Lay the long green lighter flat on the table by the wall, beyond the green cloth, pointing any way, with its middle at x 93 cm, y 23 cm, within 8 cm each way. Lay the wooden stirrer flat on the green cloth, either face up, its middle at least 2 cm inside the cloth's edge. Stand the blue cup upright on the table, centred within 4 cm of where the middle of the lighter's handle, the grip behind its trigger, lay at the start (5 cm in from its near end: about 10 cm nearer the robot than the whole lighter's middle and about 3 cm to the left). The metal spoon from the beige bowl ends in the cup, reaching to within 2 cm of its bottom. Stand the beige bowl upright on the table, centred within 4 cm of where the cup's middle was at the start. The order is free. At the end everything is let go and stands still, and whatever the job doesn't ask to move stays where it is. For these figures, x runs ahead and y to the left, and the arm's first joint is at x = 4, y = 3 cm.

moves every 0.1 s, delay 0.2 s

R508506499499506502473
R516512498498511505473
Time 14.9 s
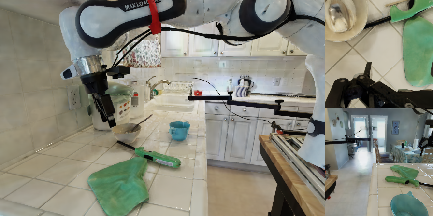C514 R457549378523597502554489417089e561465375

R528515496498519508476
R534509496497519507486
R550506495497525508495
R562502493497531511500
R572501492498536513500
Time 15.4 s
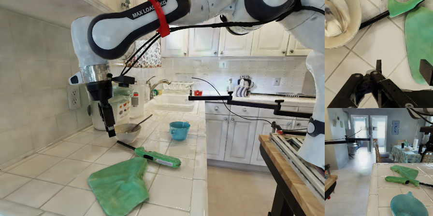C514 R459556377511599497537493407062e568451376

R588505493500539512500
R607518493500541509500
R621533492502541506500
R627542491503541505500
R621541492504540505500
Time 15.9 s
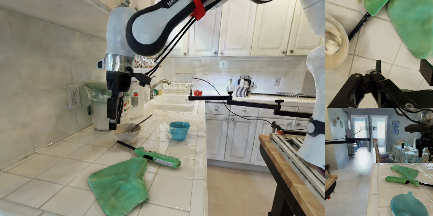C514 R467549375484599497496496400062e582432374

R603528494506538508500
R568515497505528508500
R540509498503520507500
R520503501501512505500
R509499504501507504500
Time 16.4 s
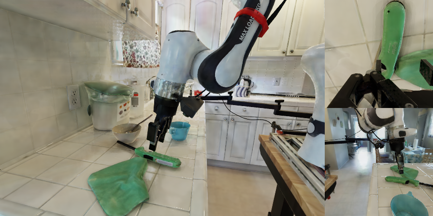C514 R499565372479597512455501411062e594422366

R503496504500503503500
R502495503
R502495501
R502495501
R502495501
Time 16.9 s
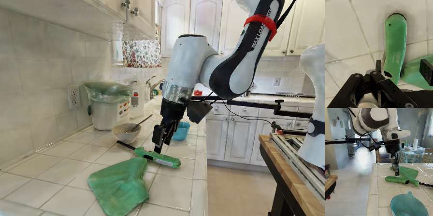C514 R500565373478597512452500412062e595422365

R502495500
R502496499
R502497499
hold
hold
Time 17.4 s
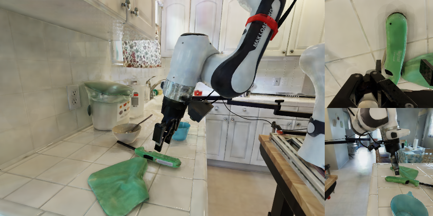C514 R501564373477596512451500413062e596421365

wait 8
R496511502
R494520503
R491531505
R487540506500501500500
R485538506
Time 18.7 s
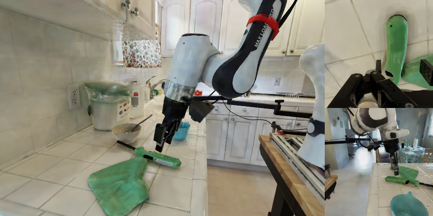C514 R502567373477597513452500412062e593423365

R484533506
R485523503
R487514501
R489508499
R491505499
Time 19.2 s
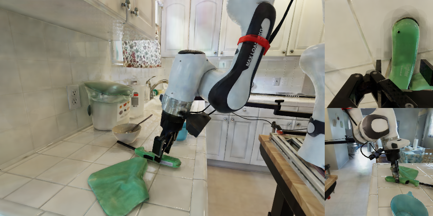C514 R500576375478597514452502412062e587427363

R492505499499502501460
R494506499499501500460
R496505499499501500460
R497504499499500500460
R499502500500500500460
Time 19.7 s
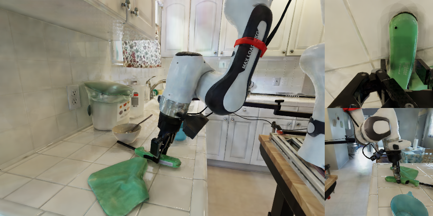C514 R498576375477597513450500413041e586428363

R500501500500499500463
R501493499500494500463
R500485498500490500463
R500476497500484500490
R500467496501479500490
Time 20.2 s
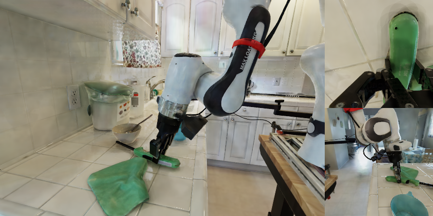C514 R497577375477597512453500412037e586429364

R501464497501479500490
R503464498501481500490
R508473499501487499490
R513481500501492497490
R515487501501495497490
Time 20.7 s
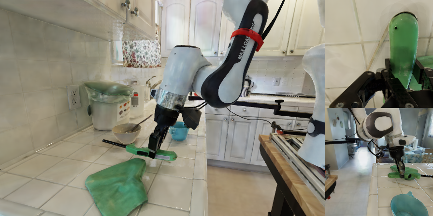C514 R493569373472596506473498404037e588426369

R515490500501497497490
R514490501501498497490
R514490501501498497490
R512490501
R509491501
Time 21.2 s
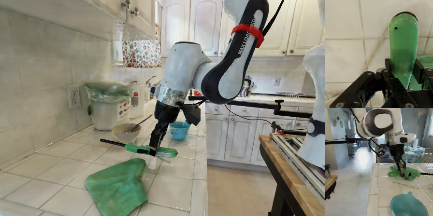C514 R495568373474596506476499403037e590424370

R505495501
R502499500
hold
R498503500
R497503500
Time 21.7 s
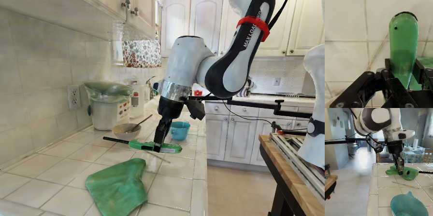C514 R497565373475597506477500403037e593422371

R497503500
R497503500
R497503500
R497503500
R497503500
R497502500
R496501500
R496500500
R496500500
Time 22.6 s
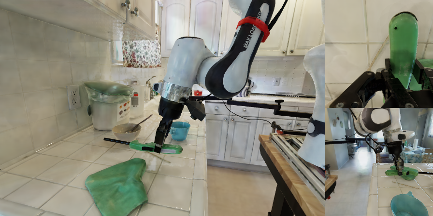C514 R497566373475597506477500403037e593423371

R498500500
hold
hold
hold
R488500501500497501490
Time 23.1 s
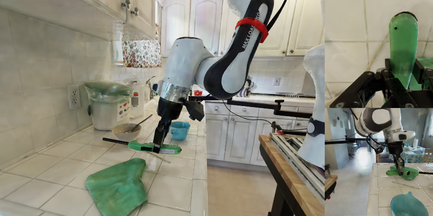C514 R497566373475597506477500403037e591424371

R476499502500493501490
R453500505500487500490
R436501507500482500490
R420503510501478499490
R411505510501475499490
R405507509500474498490
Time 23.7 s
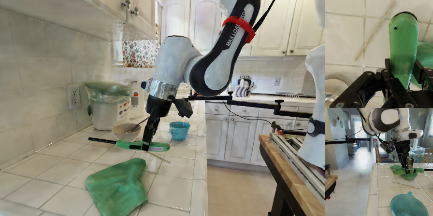C514 R479564375473596501496500400037e584430376

R402509508500473498490
R402511507499473499490
R402513507499474499490
R421526505499479499490
R437537503499485499490
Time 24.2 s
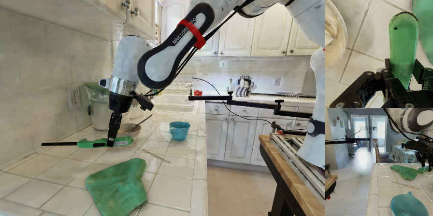C514 R450564378474596494526501403037e571446384

R458540500500491500490
R474538498500495500490
R485525497501497499490
R491512496502497499490
R494503496502498499490
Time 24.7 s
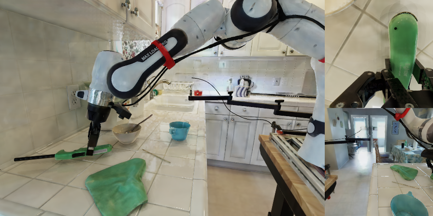C514 R436576380475596488537498407037e562466387

R497500496502498499490
R499501496502498499490
R500502496503498498490
R500502497502498499490
R500502499
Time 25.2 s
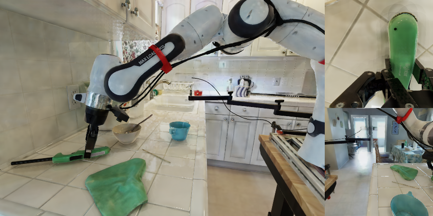C514 R434576379475596488538498408037e561470387

R500502503
R501502505
R501501505
R501500503
hold
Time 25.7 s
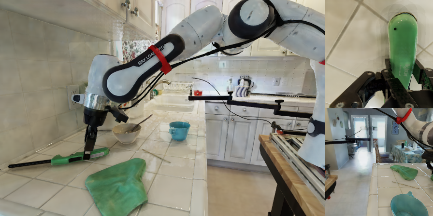C514 R434576379476596489539499408037e560470386

hold
hold
R501500500501501499524
R501500500501501499524
R501500500500501499524
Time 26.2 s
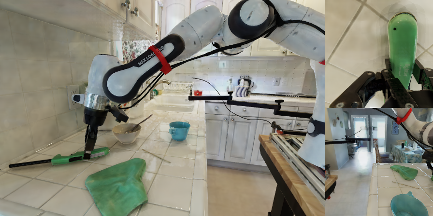C514 R434576379476596489540500408037e560470386

R501499500500501500517
R500485500499501500508
R500471500
R511455500500506499500
R523443500500512497500
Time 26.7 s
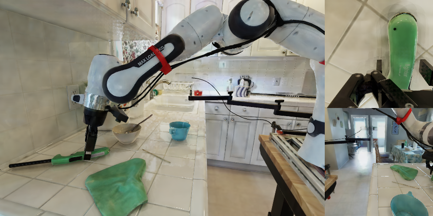C514 R433575379476597490540501408061e561468385

R550456501501523494465
R574473503501532491465
R592491504501539489469
R601500505500542489478
R602503505499543490487
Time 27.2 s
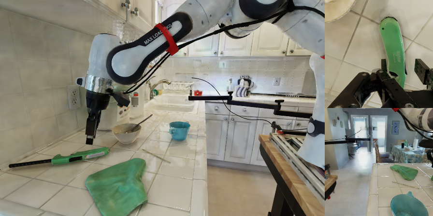C514 R447563381482598499509501400035e568452382

R602503504497544491500
R601503502495544492500
R600504500495544493500
R589513499494539495500
R578523497495534497500
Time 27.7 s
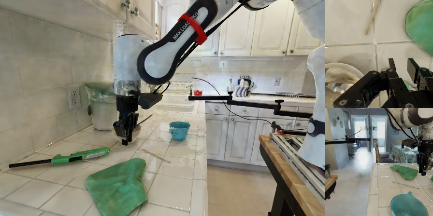C514 R476566384496600504461503408026e576438378

R554529495496523499500
R534531494497514501500
R518523492497508502500
R509516492497505502500
R504511493498503502500
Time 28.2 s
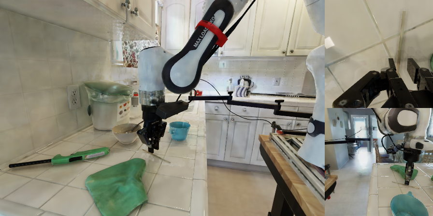C514 R494575385502600502438503422026e581432376

R502508494498502502500
R502507494498502502500
R502507494498502502500
R501507494498502503500
R501507494498502503500
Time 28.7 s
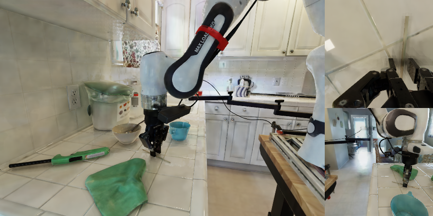C514 R495577385502600502437503423026e580433376

R501508494498502502500
R502508494498502502500
R502507494498502502500
R502507494498502502500
R502507494498502502500
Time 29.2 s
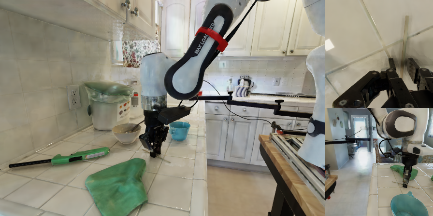C514 R495578385502600502437502423026e580433376

R502507494498502502500
R503507494
R504506495
R504506495
R504506495
R505506496
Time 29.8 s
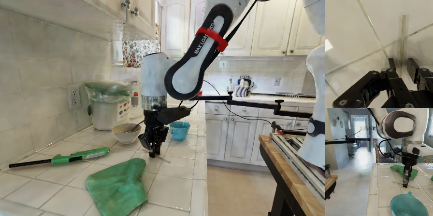C514 R494578385500600501435501424025e580433376

R505506496
R505506496
R505506496
R505506496
R505504496499500500495
R505502496499500500495
R505502496499500500491
R505502497499500500495
R506502497499500500491
R506502498499500500495
R506502498499500500490
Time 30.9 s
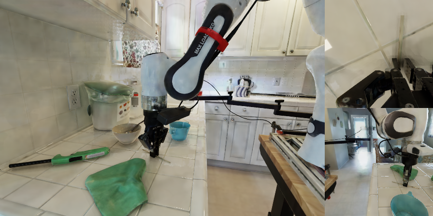C514 R494578384500600501436500424013e580433376

R506502498499500500494
R506502498499500500491
R506502498499500499495
R506502499
R505502499
